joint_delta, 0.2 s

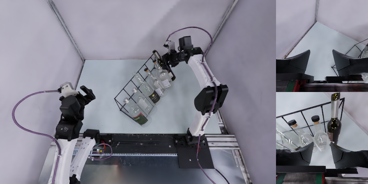R joints 9 111 112 -52 -26 -23, 464 -166 229, 49 52 -69, 69 -72 -6, 64. L joints -5 25 42 -33 -23 -20, 217 343 264, 92 30 -25, 36 -90 25, 86. Camera -121 11 856, 51 3 -86, 1 -100 -2

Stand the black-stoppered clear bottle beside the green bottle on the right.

R517556600439473438499
